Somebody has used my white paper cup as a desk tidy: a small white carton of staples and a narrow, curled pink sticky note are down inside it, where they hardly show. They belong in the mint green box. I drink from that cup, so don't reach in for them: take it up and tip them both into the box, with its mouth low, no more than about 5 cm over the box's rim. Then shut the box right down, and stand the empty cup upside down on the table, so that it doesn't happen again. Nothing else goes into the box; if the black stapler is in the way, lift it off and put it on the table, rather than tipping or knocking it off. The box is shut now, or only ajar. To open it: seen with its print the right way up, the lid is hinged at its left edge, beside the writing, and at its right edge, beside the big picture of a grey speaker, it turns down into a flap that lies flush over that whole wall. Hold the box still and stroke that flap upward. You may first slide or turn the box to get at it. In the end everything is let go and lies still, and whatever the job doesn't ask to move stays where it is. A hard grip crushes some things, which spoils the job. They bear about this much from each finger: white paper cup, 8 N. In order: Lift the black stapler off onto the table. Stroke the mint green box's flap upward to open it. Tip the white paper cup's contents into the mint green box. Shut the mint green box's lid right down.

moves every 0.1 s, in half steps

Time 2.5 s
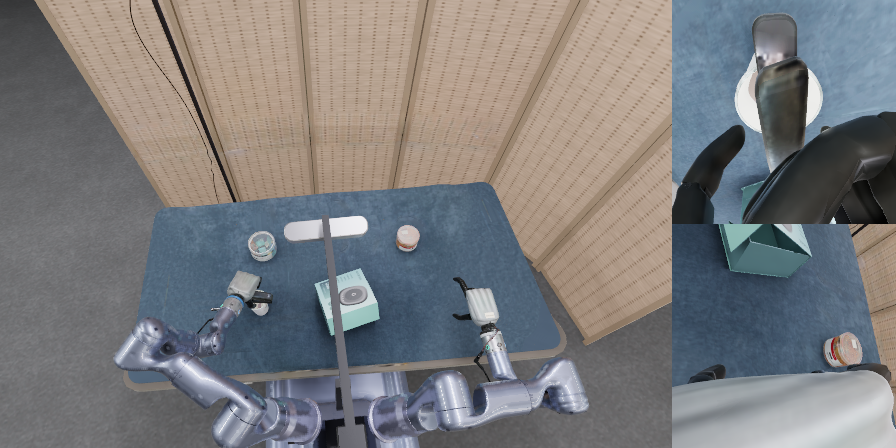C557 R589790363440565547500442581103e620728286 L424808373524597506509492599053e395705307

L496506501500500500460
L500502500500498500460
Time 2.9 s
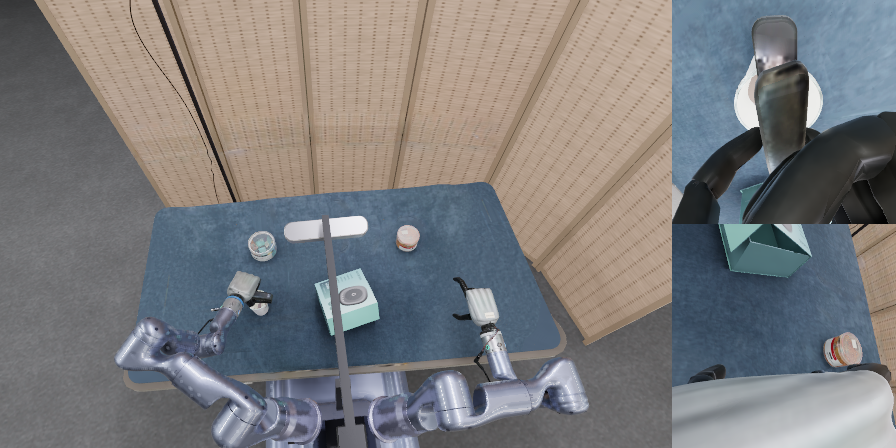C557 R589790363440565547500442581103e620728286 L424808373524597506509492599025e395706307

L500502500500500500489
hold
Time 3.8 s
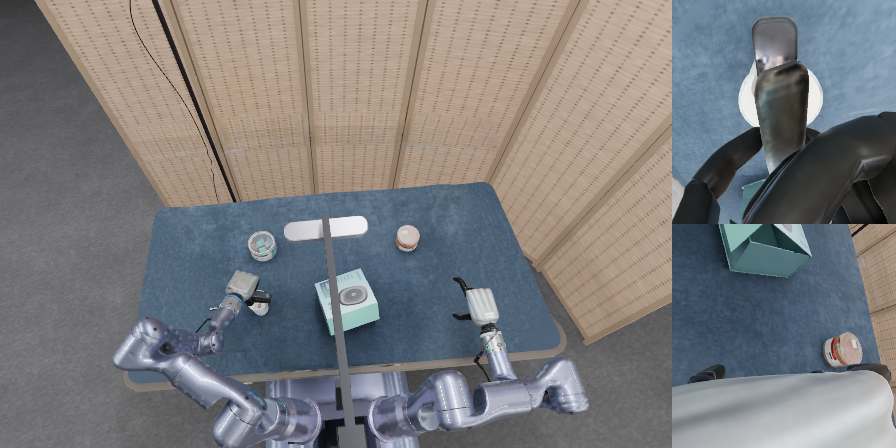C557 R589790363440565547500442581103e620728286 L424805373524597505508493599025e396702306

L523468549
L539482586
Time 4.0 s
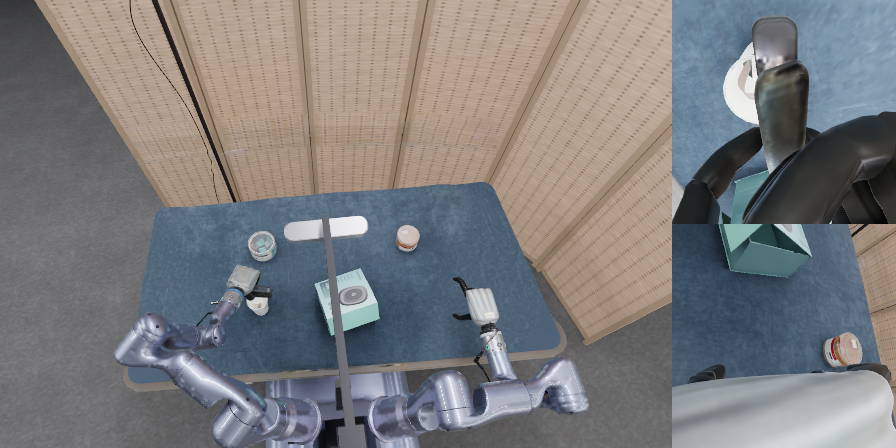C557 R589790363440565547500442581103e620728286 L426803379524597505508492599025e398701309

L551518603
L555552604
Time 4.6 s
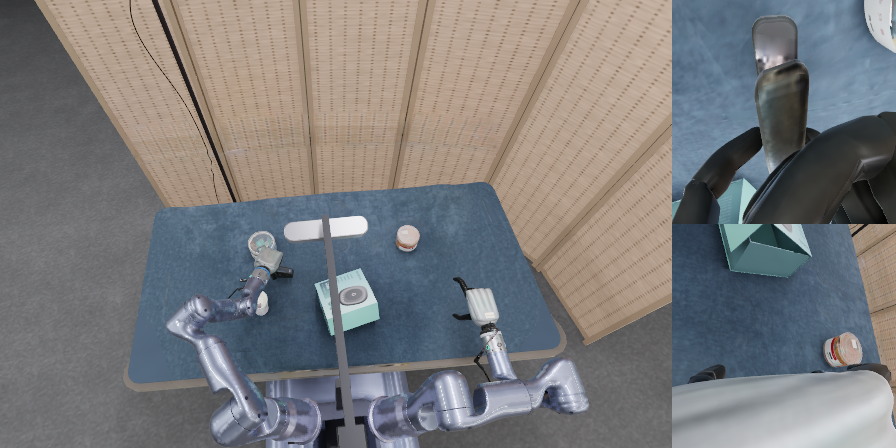C557 R589790363440565547500442581103e620728286 L439822404524597506508492599025e412722327

L513546515
L506534506
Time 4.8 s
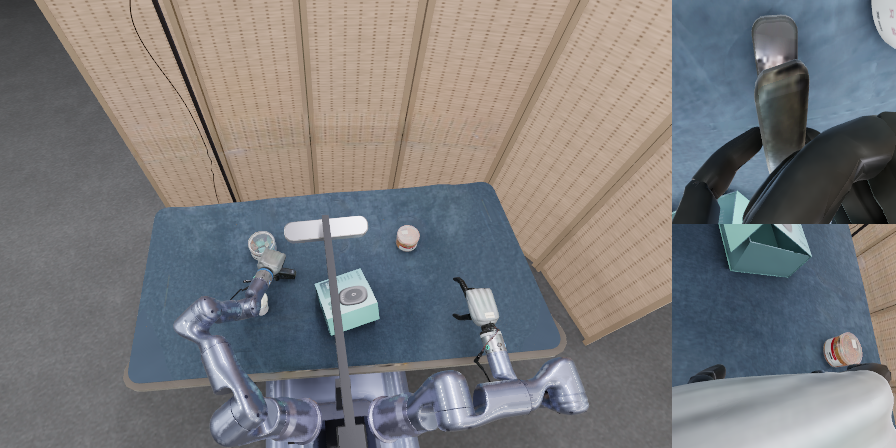C557 R589790363440565547500442581103e620728286 L440827404524597505509492599025e413727327

L501520502
L503512501
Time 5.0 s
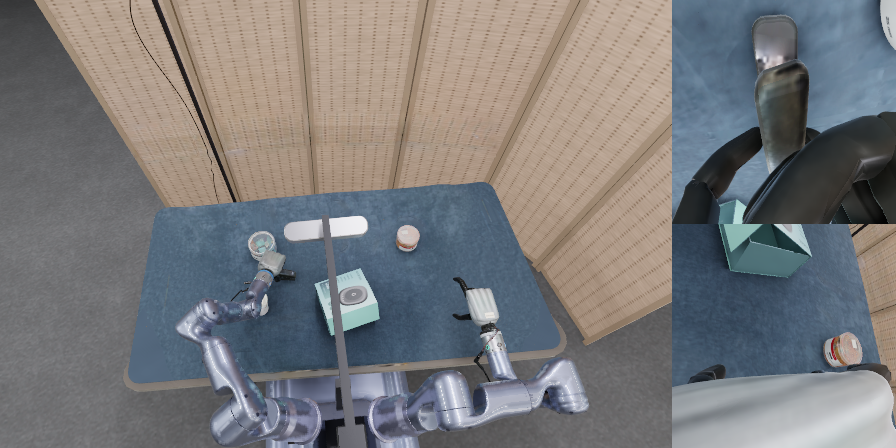C557 R589790363440565547500442581103e620728286 L440829404524597505509492599025e414729327

L503502503
L501498504
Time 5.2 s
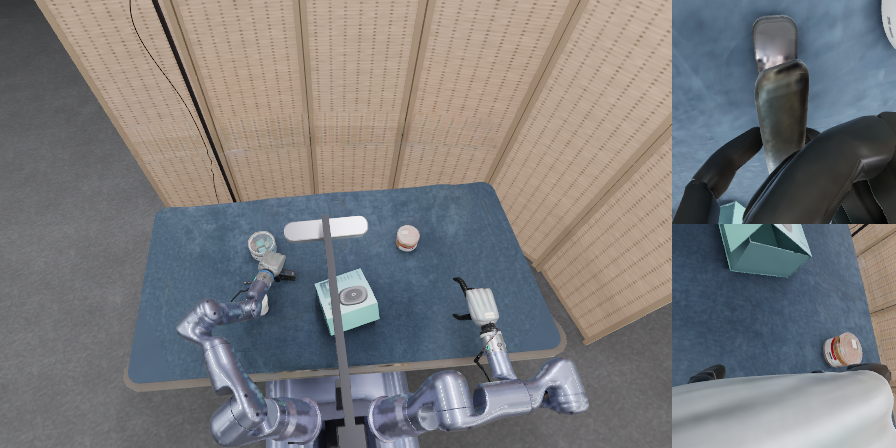C557 R589790363440565547500442581103e620728286 L440830404524597506509492599025e414730327

L501498504
L501498504
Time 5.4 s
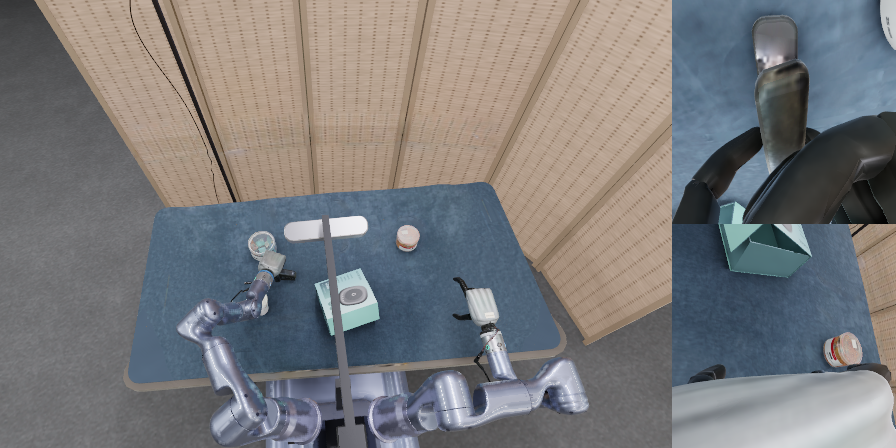C557 R589790363440565547500442581103e620728286 L440830405524597506508492599025e414730327

L501496502
L503496501
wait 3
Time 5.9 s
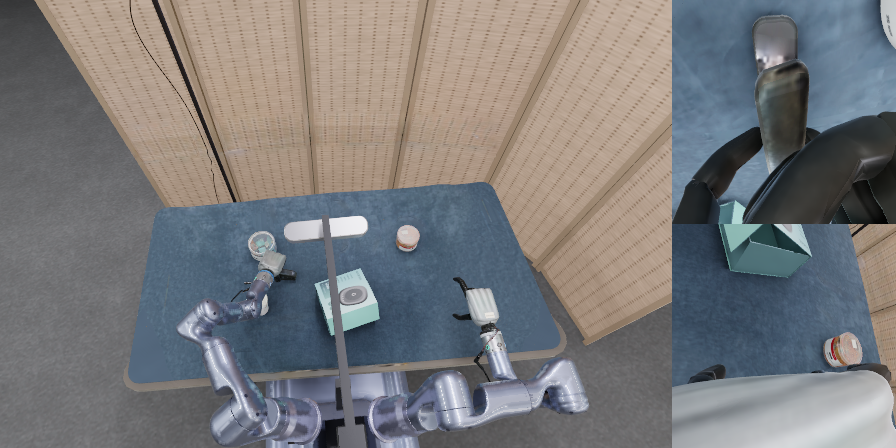C557 R589790363440565547500442581103e620728286 L441830405524597506509492599025e414730327

L501498502500500500529
L501500502500500500529
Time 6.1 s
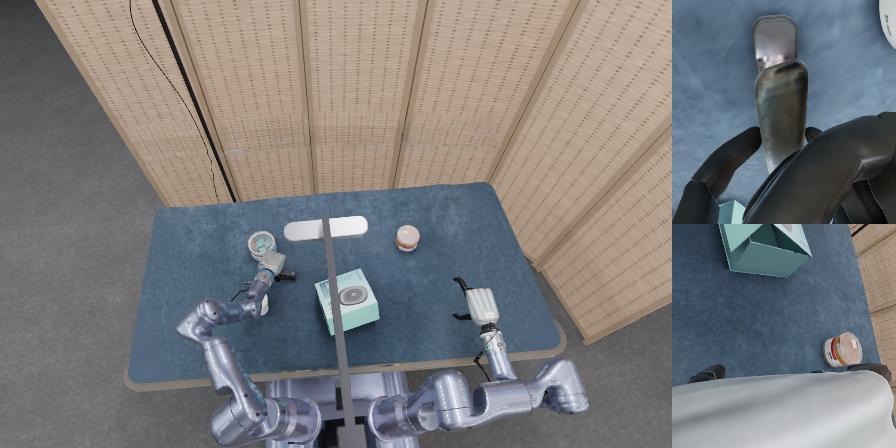C557 R589790363440565547500442581103e620728286 L441829405524597506509492599036e414730327

L500500500500500500516
L497502499500500500505
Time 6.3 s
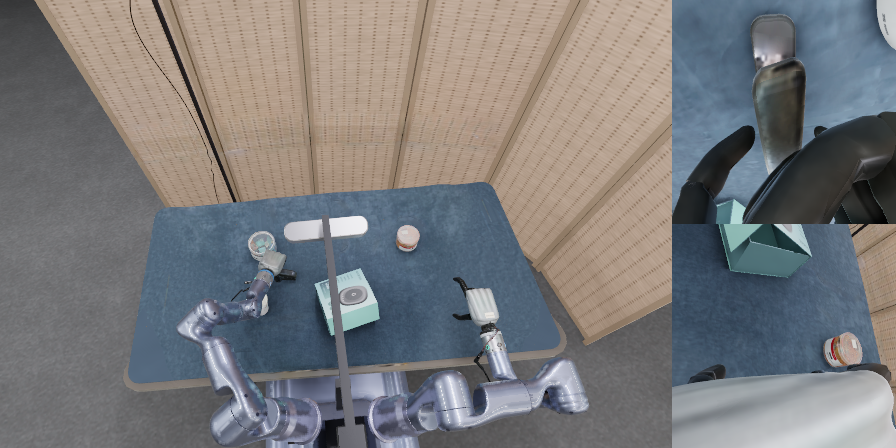C557 R589790363440565547500442581103e620728286 L441829405524597506509492599043e414730327

L499502498
hold
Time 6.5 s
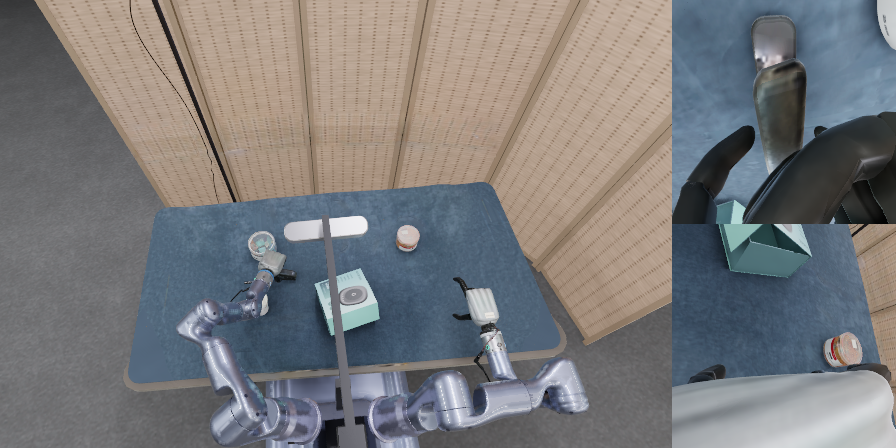C557 R589790363440565547500442581103e620728286 L441829405524597506509492599043e414730327

hold
R494502500496494506500 L500494500500500500506
R485504501492490513500 L500486500500500500506
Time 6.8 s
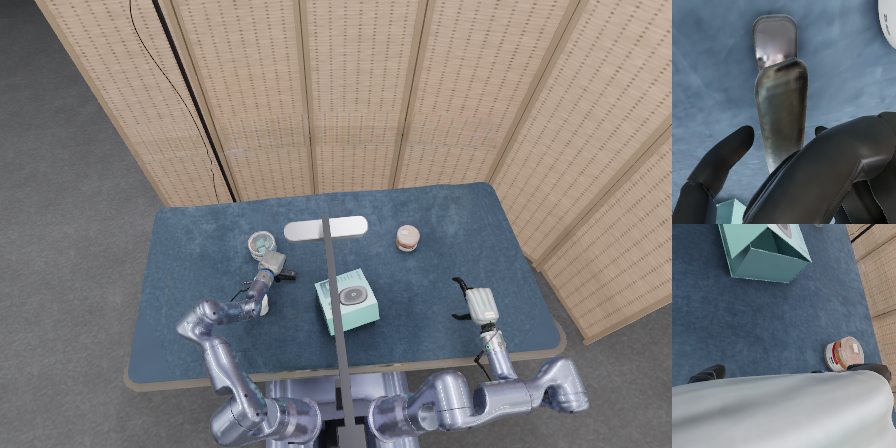C557 R588790363436563544501443582103e620728287 L441829405524597506508492599044e413729327

R479508499487482517500 L500470500500500500511
R470510497482478523500 L500462500500500500510
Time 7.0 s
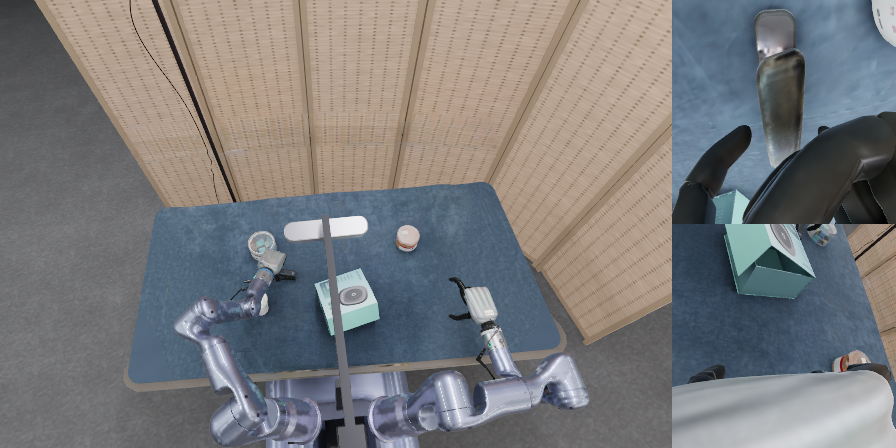C557 R585791363428559536500448585103e619726289 L441825405524597506508492599050e413726327

R466512499478476524500 L502454499501500497515
R464512499475474525500 L507452496500498494513
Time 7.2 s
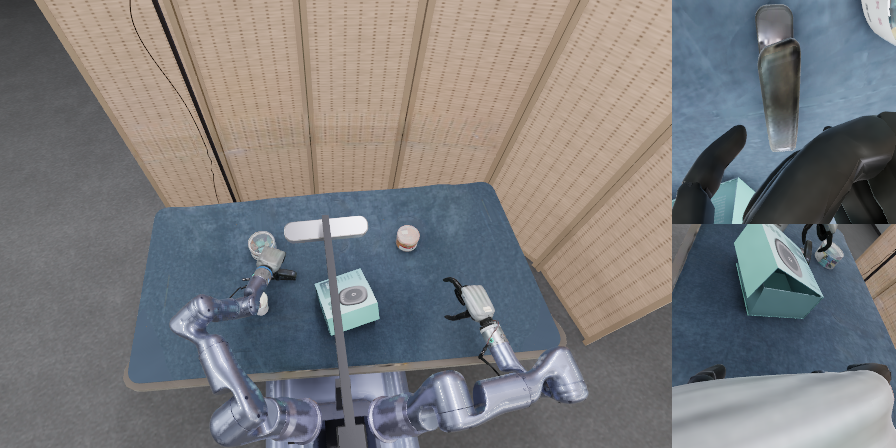C557 R581792363419553524498456590103e619725292 L441821404526596506508492599058e412722327

R464514499472474524500 L521468487497494478512
R462514500472474524500 L535486478495492466508
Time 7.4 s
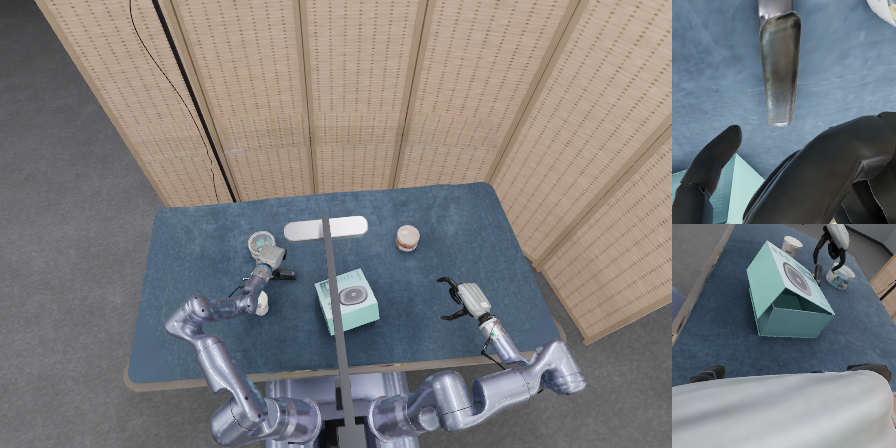C557 R578792363414548514494462593103e618723295 L443817404532594507505491599063e411720326

R460514499470474523500 L536502467493494465510
R457516497467476521500 L541500470492492463508
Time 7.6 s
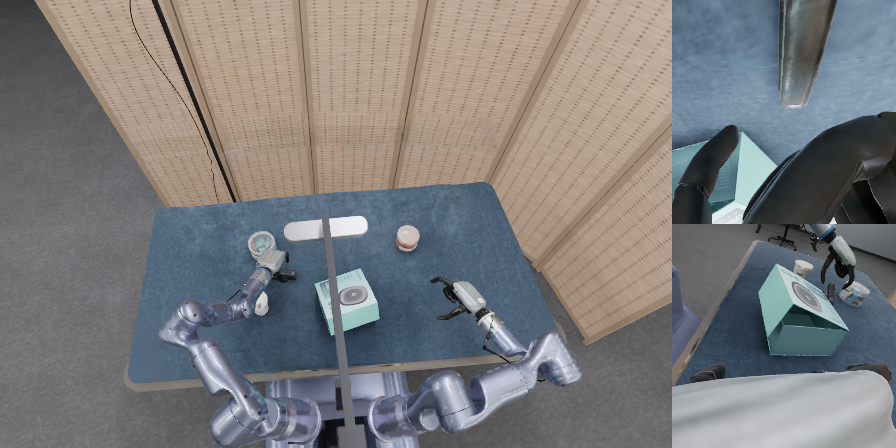C557 R573794363408538498488475596103e616723300 L448817400548588505500494600068e406723322

R455516498465476520500 L541500470492492463510
R455516498465478520500 L541500470492494463509
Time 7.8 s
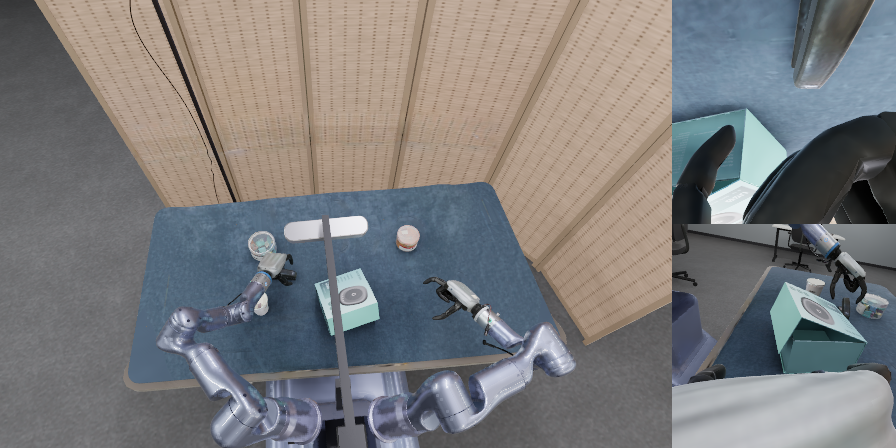C557 R568795363405529486482487597103e614723305 L452817397560580504496498600073e403726319

R455516498464478518500 L539500470490494463510
R454518496463478514500 L539500470488494464508
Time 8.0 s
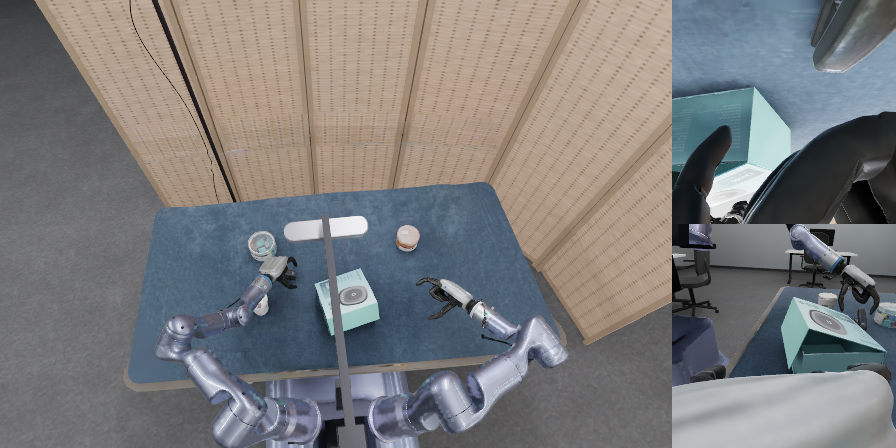C557 R564796363405519476475499597103e612724310 L456817394570571503494502600078e400730316

R453518497461480511500 L539498470488494464510
R453518497459482511500 L539500470489492466509
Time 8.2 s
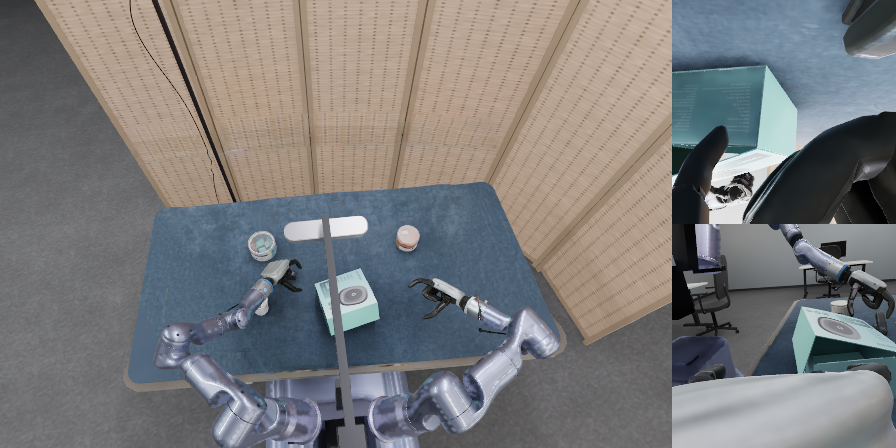C557 R559797363406510468469513594103e608724315 L460816391579561502491508599083e398734312

R453518497457482510500 L539500470487492466510
R450518495458482506500 L542498469486494465508
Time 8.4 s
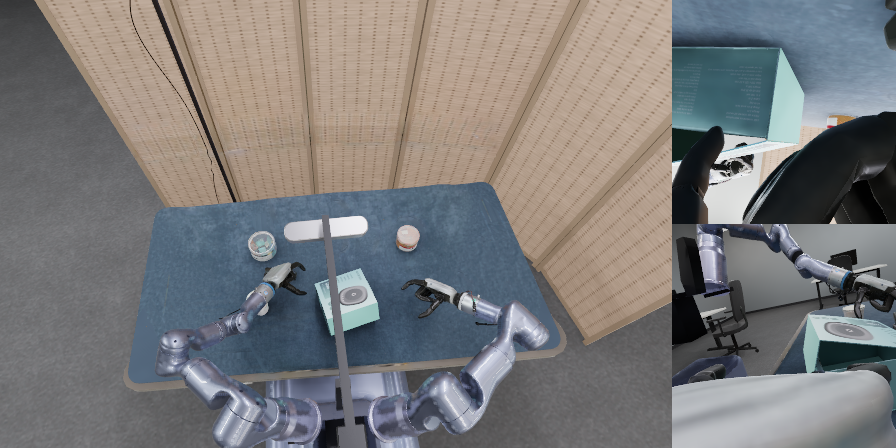C557 R554799363408500462463526589103e605725320 L465816388587550502489514598089e396739309

R448518494456484502500 L539500470486494465506
R448518494456486500500 L537502471484494465500
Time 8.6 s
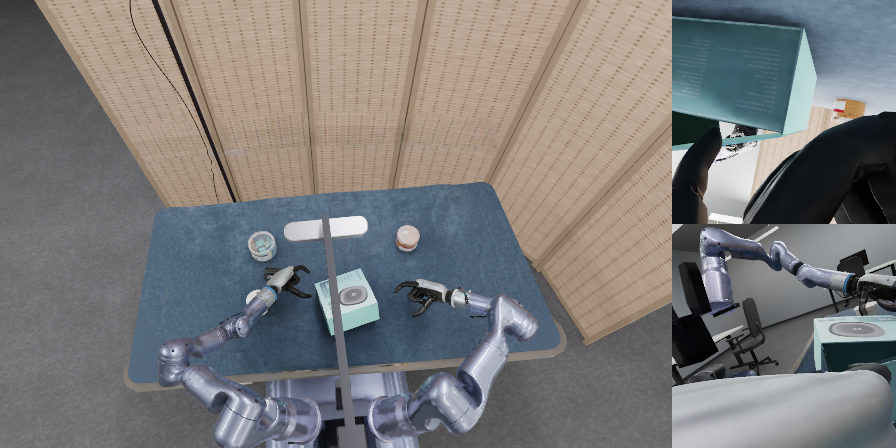C557 R550800363409493459460537584103e601726323 L468816386591540502489519598090e396743305

R454516496463488497500 L532502475486496471500
R458514495469490495500 L527500479488496477500
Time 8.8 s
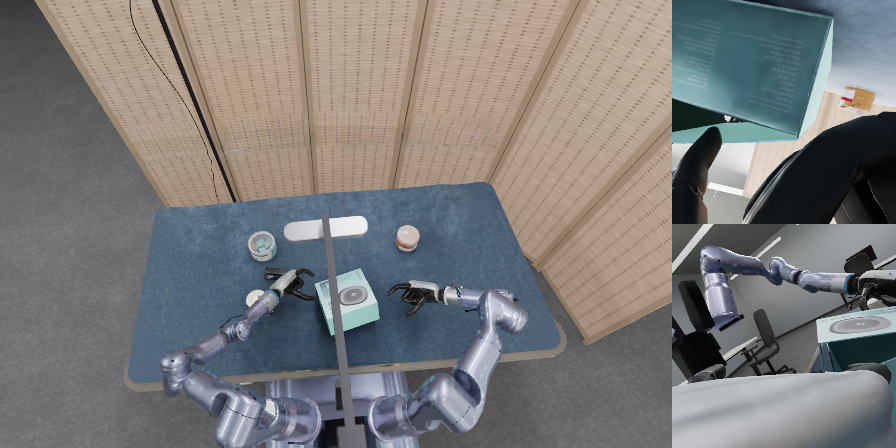C557 R544801362411486457456551574103e595727328 L472816383596527502490527596091e396749300

R472512497475492495500 L518502484491498486500
R480510496484494497500 L513502489494498489500
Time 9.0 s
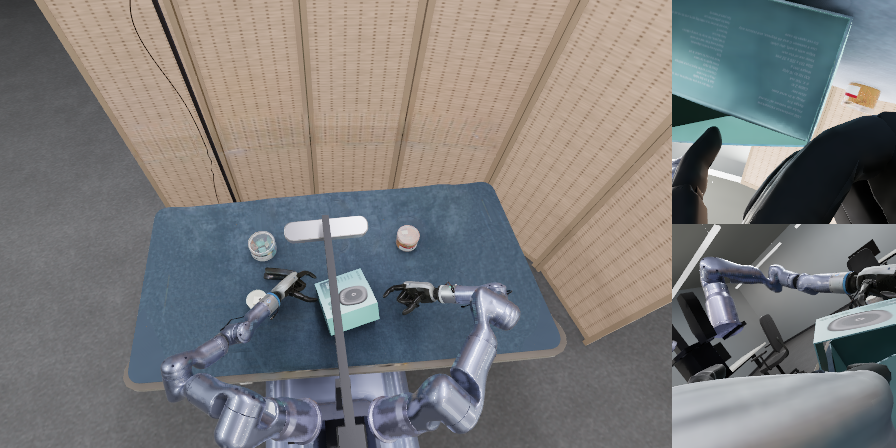C557 R542802362412484456456558569103e592727330 L474816382597522502491530595091e396752298

R491506497493496498500 L507500496498500494500
R497502497
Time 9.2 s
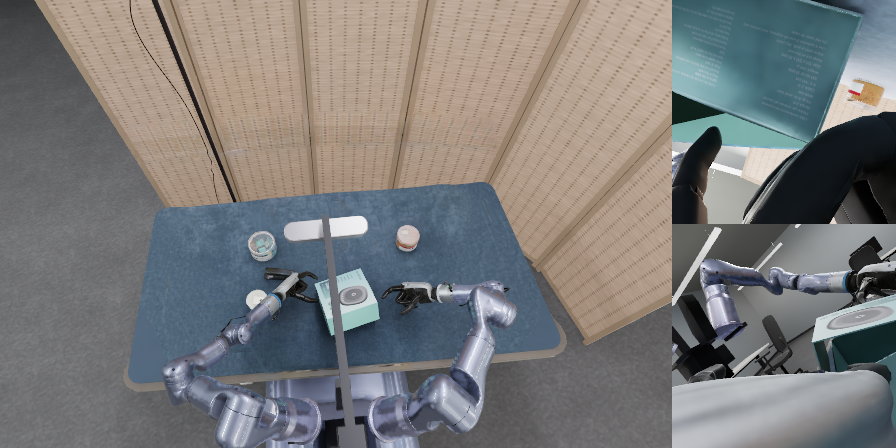C557 R541803362412484456455559567103e592728331 L475816381598521502491531595091e397754297

hold
hold
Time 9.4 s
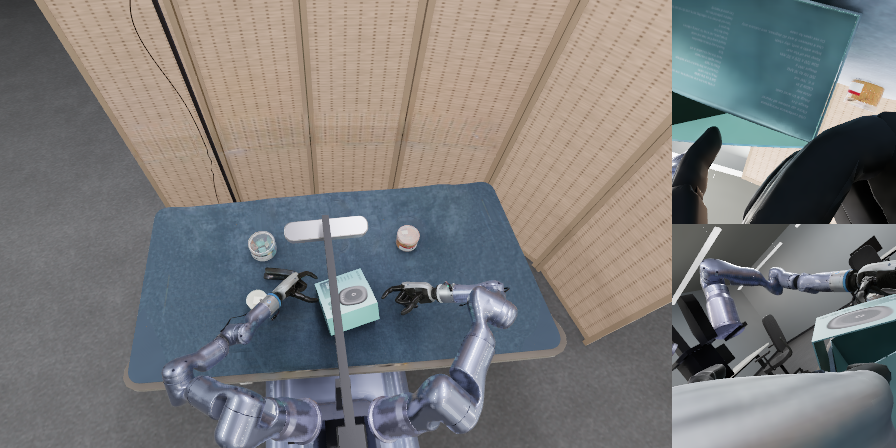C557 R541803362412484455455559567103e591728331 L474816381598521502491531595091e397754297

hold
hold
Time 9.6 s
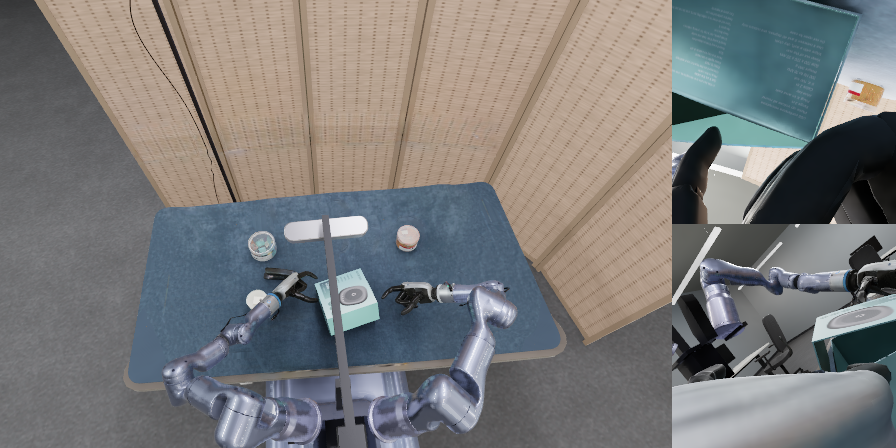C557 R541803362412484455455559567103e591728331 L474816381598521502491531595091e397754297

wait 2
R491500497 L504502494
R481500494 L508504491
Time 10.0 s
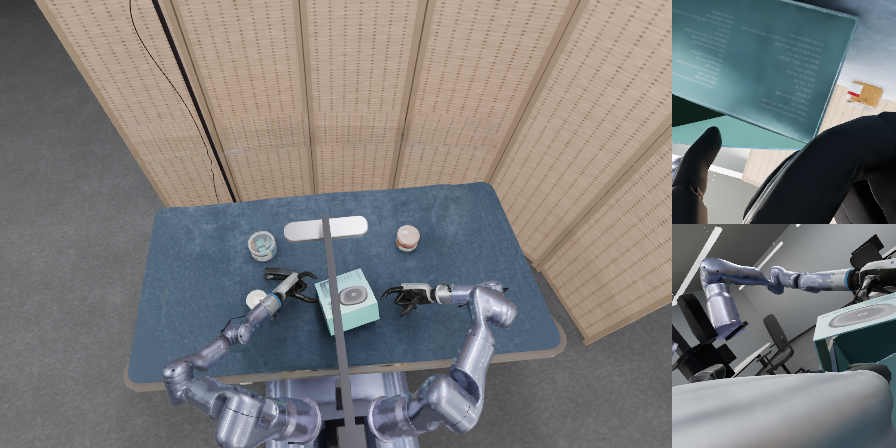C557 R540803361412484455455560566103e591727331 L475816381598522502491531595091e397754297

R470500493 L514504485
R462498494 L517504482
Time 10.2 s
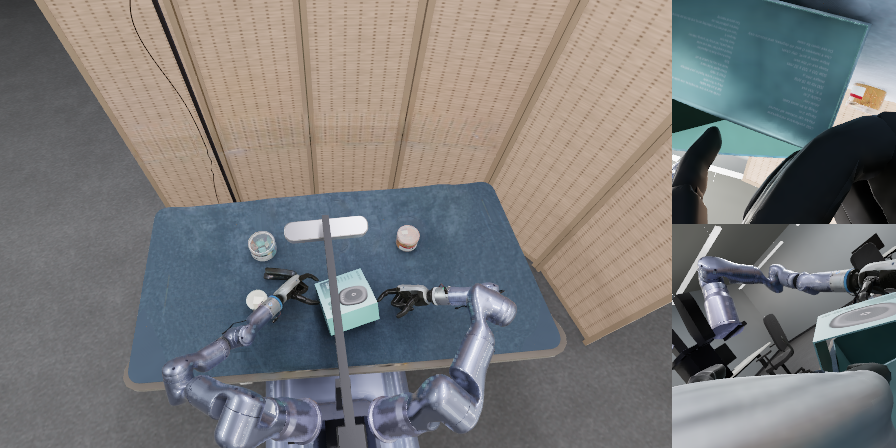C557 R536803359412484455455560566103e590725332 L476817379598522502491531595091e397753297

R458494493 L516502484
R461490496 L512504485
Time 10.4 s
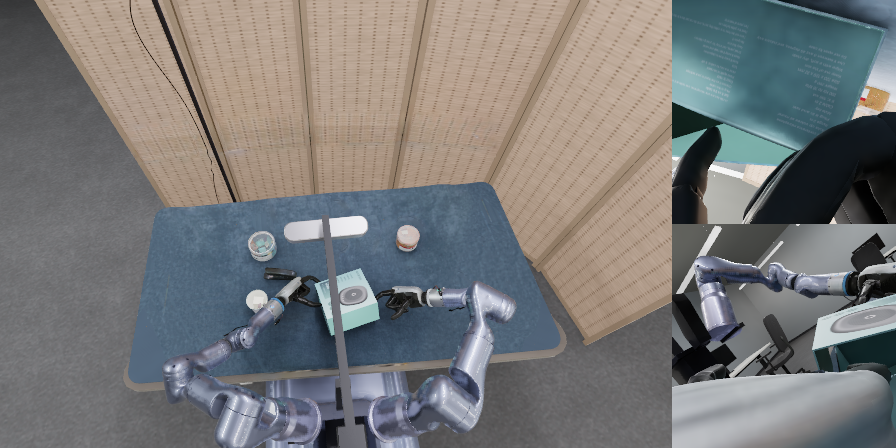C557 R532803358412483455455560566103e589723332 L477817378598521502491531595091e397753298

R474476504 L508502491
R487464511502504499500 L505500496
